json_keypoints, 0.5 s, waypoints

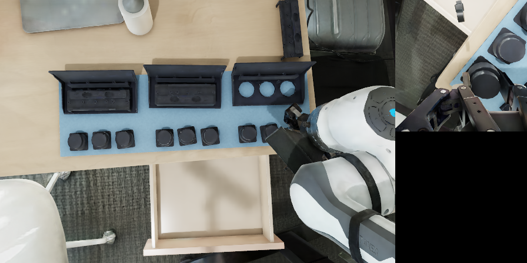R 508 -62 61, -2 0 -100, 89 45 -2, 40. Camera 525 199 793, 6 -6 -100, -24 -97 4
{"arm": {"points": [510.3, -61.9, 181.3, 480.7, -75.4, 62.0, 534.5, -48.6, 60.7]}}

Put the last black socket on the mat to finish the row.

{"arm": {"points": [521.6, -67.8, 143.4, 511.9, -72.0, 23.4, 529.6, -62.6, 23.3]}}
